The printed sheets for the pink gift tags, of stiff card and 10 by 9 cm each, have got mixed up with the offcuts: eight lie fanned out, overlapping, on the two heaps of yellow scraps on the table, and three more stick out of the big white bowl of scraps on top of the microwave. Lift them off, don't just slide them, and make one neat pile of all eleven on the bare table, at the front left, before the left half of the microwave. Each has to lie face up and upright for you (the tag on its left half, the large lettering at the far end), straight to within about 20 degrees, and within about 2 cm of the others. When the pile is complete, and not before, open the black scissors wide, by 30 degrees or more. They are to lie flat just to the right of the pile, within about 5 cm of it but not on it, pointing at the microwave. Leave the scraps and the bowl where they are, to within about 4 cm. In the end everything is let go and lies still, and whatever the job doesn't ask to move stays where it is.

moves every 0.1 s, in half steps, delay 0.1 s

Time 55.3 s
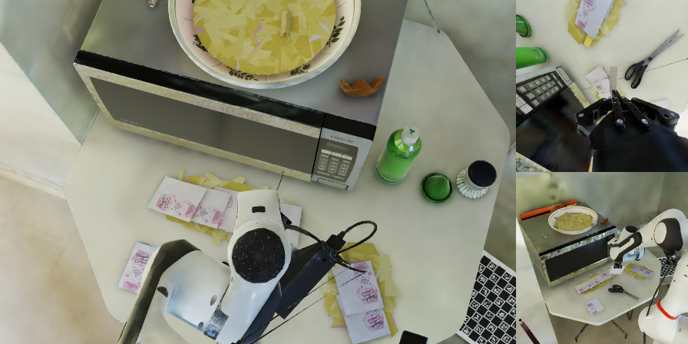C570 R495769313500596528433521428002e457639209

R426494494509476505498
R430494495509478502498
R431494494508480499498e482484487
R427496493507482498498e477484493
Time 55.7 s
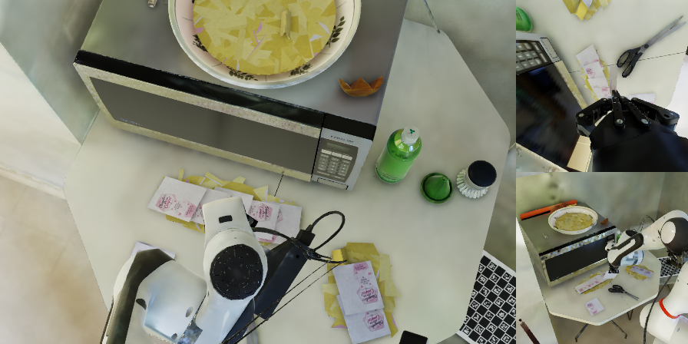C570 R480769312492594533446523419002e456637205

R427494496505484497498
R430496495505486494498
R433500492505486491498
R431500494503488490498
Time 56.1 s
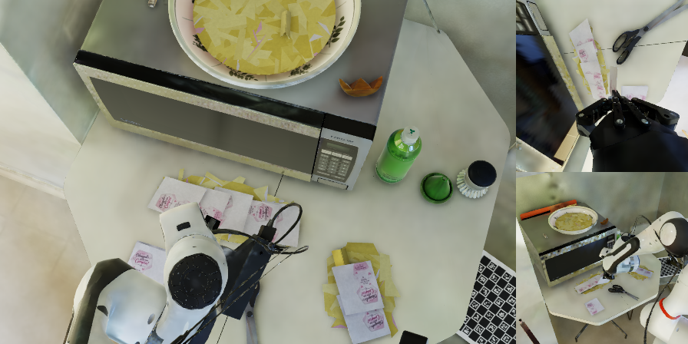C570 R465768311490593535457528414002e451634205

R430500495502490489498
R432500497500492487498
R431504494500492487498
R434506494499494486498
